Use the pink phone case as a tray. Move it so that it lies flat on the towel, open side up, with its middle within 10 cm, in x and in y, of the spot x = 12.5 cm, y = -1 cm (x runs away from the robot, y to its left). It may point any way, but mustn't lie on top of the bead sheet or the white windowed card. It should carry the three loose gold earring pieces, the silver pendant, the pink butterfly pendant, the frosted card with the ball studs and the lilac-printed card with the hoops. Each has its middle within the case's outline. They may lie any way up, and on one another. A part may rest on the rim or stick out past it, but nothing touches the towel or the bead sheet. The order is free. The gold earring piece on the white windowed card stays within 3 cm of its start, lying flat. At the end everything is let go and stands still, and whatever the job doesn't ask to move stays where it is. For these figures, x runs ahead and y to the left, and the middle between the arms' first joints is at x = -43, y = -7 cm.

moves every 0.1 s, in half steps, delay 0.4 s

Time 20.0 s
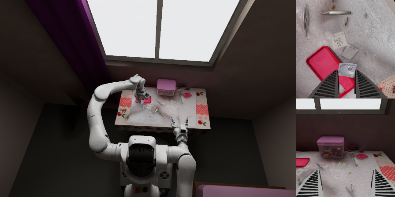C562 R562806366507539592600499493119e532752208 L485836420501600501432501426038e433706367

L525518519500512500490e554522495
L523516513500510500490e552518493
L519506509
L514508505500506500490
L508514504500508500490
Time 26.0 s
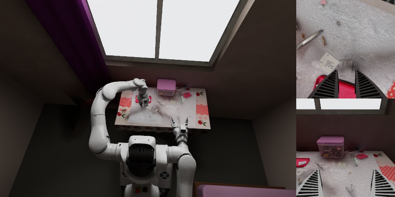C562 R562806366507539592600499493119e532752208 L488843410501600500404501473039e442702366

L500508504
L500508504
L500508502
L498508504
L498506504
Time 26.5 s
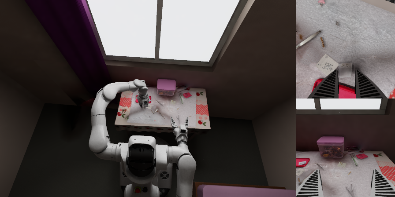C562 R562806366507539592600499493119e532752208 L488846410501600500404501474039e442704367

L500506504
L500504504
L500504504
L500504504
L500504504
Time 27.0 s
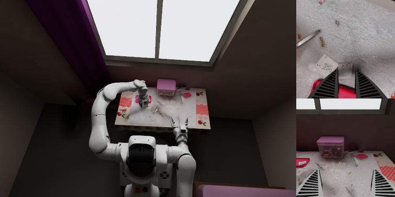C562 R562806366507539592600499493119e532752208 L488847410501600500404501474039e443704367

L500502504
L500502504
L500504504
L500504504
L500502504
L500502504
L500504504
L500504504
L500502504
L500502504
L500504504
L500504504502498500479
L500502504502498500479
L500504502500498500489
L500504502500498500492
L500502500500498500492
L500502500500498500491
L500500502
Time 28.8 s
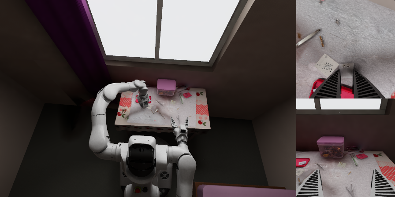C562 R562806366507539592600499493119e532752208 L488847410501600500404501473027e443704367

L500496502
L500486502
L500478502
L500470504
L502466506
L502478504
L504490500
L504498498
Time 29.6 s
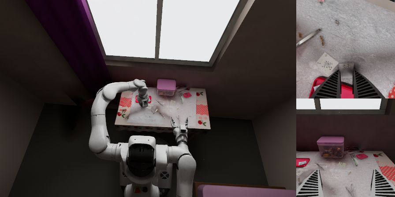C562 R562806366507539592600499493119e532752208 L487844411501600501404501473027e442703367

L504498498
L504498498
hold
hold
hold
hold
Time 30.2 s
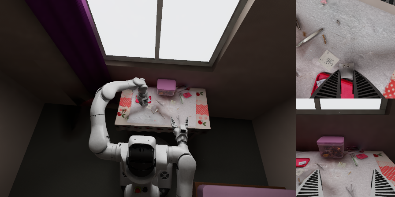C562 R562806366507539592600499493119e532752208 L487841411501600501404501473027e442701366

L507484512500496500490
L511468523500492500490
L519472547500492500490
L522482563500494502490
L523494557500494502490
L516500529
L511514519500496500490
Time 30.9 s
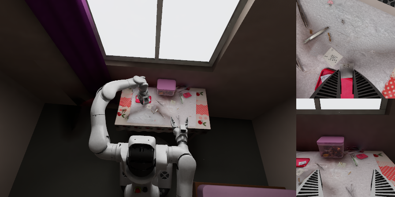C562 R562806366507539592600499493119e532752208 L490836416501600500405501468027e444702366

L511520521
L511524521500496500490
L511522515500496500490
L506520508500496500490
L504520502498496500490
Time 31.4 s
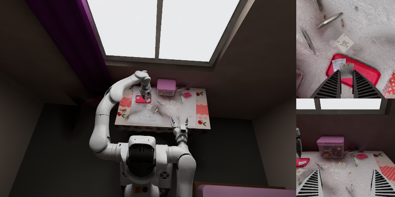C562 R562806366507539592600499493119e532752208 L493836427500600501407501464027e453711366

L502516500498496500490
L504516498500496500490e516516493
L504512498
L502506506
L502508506
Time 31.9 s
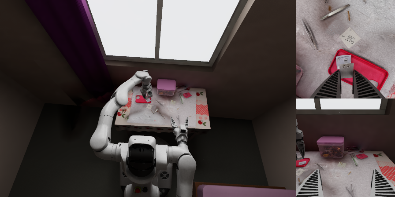C562 R562806366507539592600499493119e532752208 L494840429500600500408501461027e459719364

L500510502
L500508500
L500504498
hold
hold
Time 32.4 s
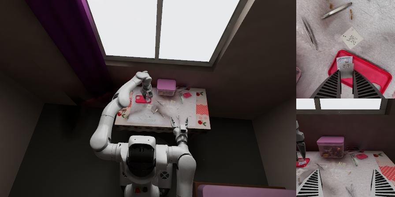C562 R562806366507539592600499493119e532752208 L495843429501600501409501460027e462722363

L496500506
L496500504
hold
hold
hold
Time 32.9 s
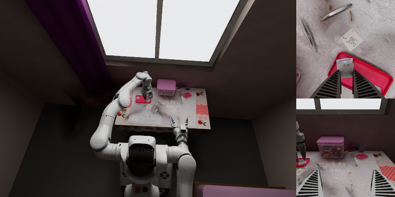C562 R562806366507539592600499493119e532752208 L495843429501600500408501460027e462723363

hold
hold
L500500500500500500514
L500500500500500500510
L500500500500500500507
hold
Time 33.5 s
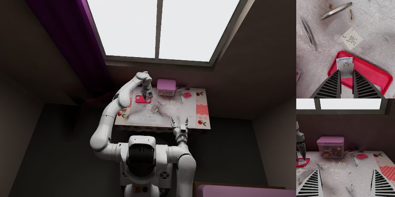C562 R562806366507539592600499493119e532752208 L495843429501600501408501460027e462723363

hold
hold
L502484498
L502470496
L512452471500494498500
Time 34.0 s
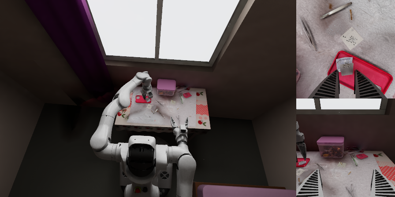C562 R562806366507539592600499493119e532752208 L495843429500600501408501460036e461720363

L521446447500490498500
L522458433500492500479
L522478435500494500479
L524494435500494500491
L522504437500492500500
L519510443500494500500
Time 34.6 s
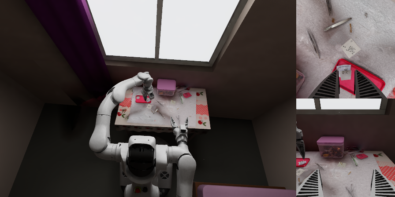C562 R562806366507539592600499493119e532752208 L498835420500600500410501456024e455706364

L515512451
L514510459500496500500
L512506469
L511508475498496500500
L513510479
